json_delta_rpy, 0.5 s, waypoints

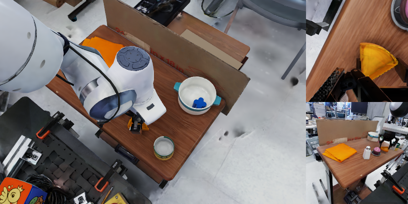R 511 -75 25, -1 0 -100, 83 56 -1, 58. Camera 300 -309 792, 34 28 -90, 65 -76 0

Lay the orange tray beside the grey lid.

{"arm": {"position": {"x": 2.8, "y": -0.2, "z": -8.0}, "rotation": {"roll": 0.2, "pitch": -0.2, "yaw": -0.3}, "grip": 0.20}}
